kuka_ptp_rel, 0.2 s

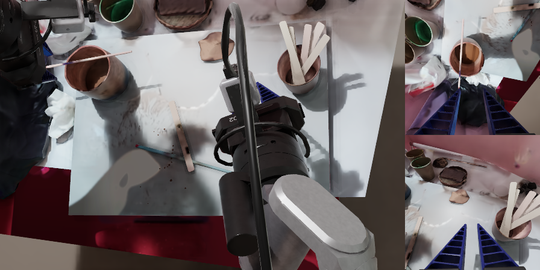R joints 0 -27 46 -105 29 37 -38, 344 -78 88, 77 27 -58, 34 -94 1, 20. L joints -63 57 -70 -94 72 74 111, 371 221 162, 0 0 -100, -97 -26 0, 40. Camera 136 -204 859, 17 25 -95, 4 -97 -25

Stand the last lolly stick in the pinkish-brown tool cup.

R: PTP_REL {A1 -1.89, A2 1.37, A3 1.91, A4 -0.73, A5 -3.42, A6 5.59, A7 -2.39}
R: GRIP(21.1)
L: GRIP(39.9)
